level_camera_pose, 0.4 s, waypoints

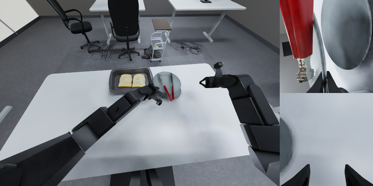R 438 424 322, -6 82 57, 99 0 11, 45. L 128 465 298, 74 41 54, -33 91 -25, 3. Base. Camera 562, 0 87 49, 100 0 0
R609606331494582557599500511045 L532616324574541554467591475003 B500500500

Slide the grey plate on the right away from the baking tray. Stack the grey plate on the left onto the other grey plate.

R609606331493581558599500512046 L538619324574541553467591475000
